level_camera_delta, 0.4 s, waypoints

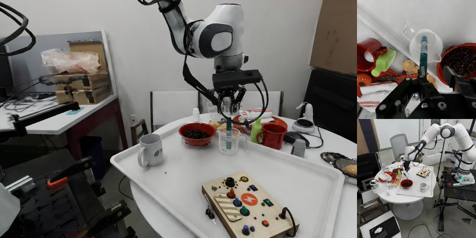R 165 247 643, 5 98 17, -100 4 5, 35. Camera 417, -2 39 92, 100 6 0

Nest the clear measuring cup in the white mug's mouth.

R469527480480492495499
